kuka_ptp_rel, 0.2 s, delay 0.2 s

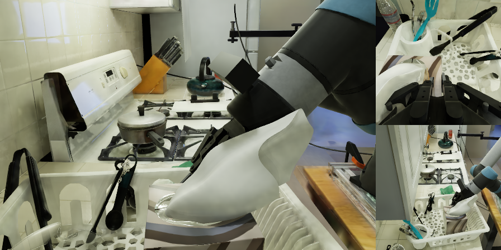R joints -173 -80 130 -181 -100 11, 546 157 170, 67 -9 -74, -14 -99 -1, 12. Camera 631 474 365, -25 -92 -31, -97 26 0

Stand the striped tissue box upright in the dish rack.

PTP_REL {A1 0.00, A2 -0.20, A3 -0.16, A4 0.56, A5 -0.01, A6 -0.05}
GRIP(52.0)
